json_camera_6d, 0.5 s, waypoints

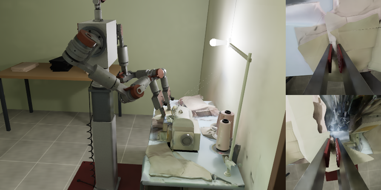R 145 136 1853, 33 91 25, -24 33 -91, 9. L 209 102 2107, 20 93 30, -19 33 -92, 9. Base. Camera 903, 0 -94 -34
{"right": {"position": [0.145, 0.136, 1.853], "rotation": [0.913, -0.246, -0.325, -0.235, 0.333, -0.913], "gripper": 0.009}, "left": {"position": [0.209, 0.102, 2.107], "rotation": [0.962, -0.126, -0.241, -0.188, 0.333, -0.924], "gripper": 0.009}, "base": [0.000, 0.000, 0.000]}

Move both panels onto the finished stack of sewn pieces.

{"right": {"position": [0.149, 0.078, 1.852], "rotation": [0.913, -0.244, -0.327, -0.236, 0.338, -0.911], "gripper": 0.000}, "left": {"position": [0.211, -0.017, 2.119], "rotation": [0.962, -0.130, -0.240, -0.186, 0.335, -0.924], "gripper": 0.000}, "base": [0.000, 0.000, 0.000]}
